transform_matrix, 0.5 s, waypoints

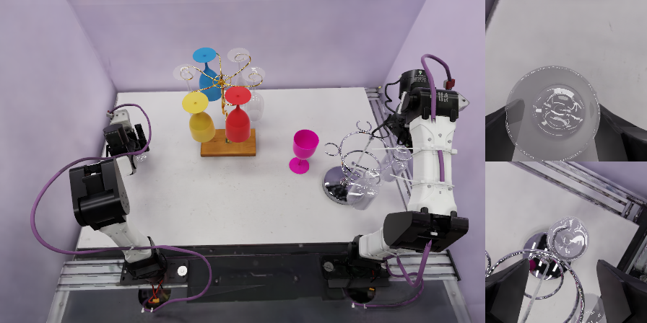R 258 -417 305, 28 -57 -77, -91 -41 -3, 71. L 439 428 86, 85 22 -48, 26 -97 1, 69. Camera -204 25 954, 53 0 -84, -2 -100 -2
right matrix: 0.303 -0.910 0.282 0.258 -0.709 -0.413 -0.572 -0.417 0.637 -0.027 -0.770 0.305; gripper: 0.071
left matrix: 0.462 0.259 0.848 0.439 0.136 -0.966 0.221 0.428 0.876 0.013 -0.482 0.086; gripper: 0.069

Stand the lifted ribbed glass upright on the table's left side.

right matrix: 0.319 -0.915 0.245 0.257 -0.697 -0.402 -0.594 -0.422 0.642 0.019 -0.766 0.302; gripper: 0.072
left matrix: 0.470 0.280 0.837 0.439 0.136 -0.960 0.245 0.432 0.872 -0.001 -0.490 0.087; gripper: 0.027
